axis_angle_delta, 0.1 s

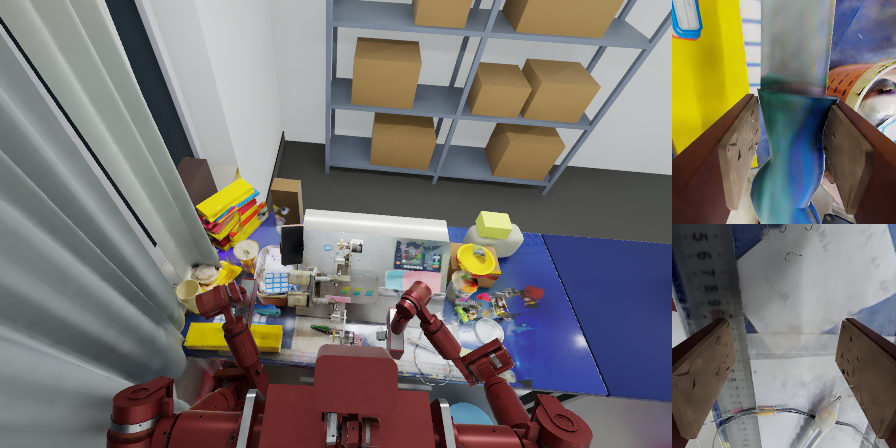R 338 -167 56, 0 1 -100, 100 -6 0, 49. L 403 313 150, 28 8 -96, 96 -4 28, 29. Camera -66 37 1179, 64 0 -77, 4 -100 3

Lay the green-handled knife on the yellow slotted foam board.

right rotation: -0.03 -0.97 0.26 0.1; gripper: 4.8
left position: -1.5 4.8 -2.0; rotation: 0.26 0.95 0.19 5.4; gripper: 0.0
